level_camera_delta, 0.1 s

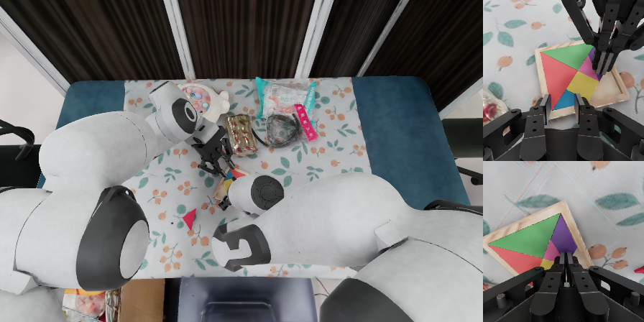R -32 809 253, -25 92 28, -73 0 -68, 1. L -49 810 338, 51 76 -39, -60 -1 -80, 30. Camera 840, 0 91 41, 100 0 0

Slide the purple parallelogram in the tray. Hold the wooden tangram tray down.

R499504499499500500499 L500505501500500500501
